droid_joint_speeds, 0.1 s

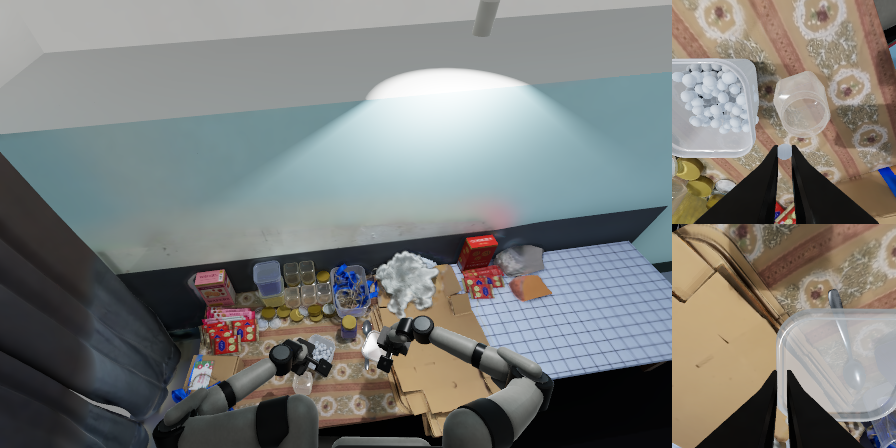R joints -50 47 -68 -108 -36 -11 -73, 386 -95 136, -2 0 -100, 44 90 -1, 7. L joints -21 81 -44 -140 -30 21 -70, 336 215 142, 1 1 -100, -90 44 -1, 11. Camera -80 65 1283, 68 3 -73, 1 -100 -3

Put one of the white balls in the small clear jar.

[0.00, 0.00, 0.00, 0.00, 0.00, 0.00, 0.00, 1.00, 0.19, -0.12, -0.04, 0.12, -0.22, -0.04, 0.15, 0.94]
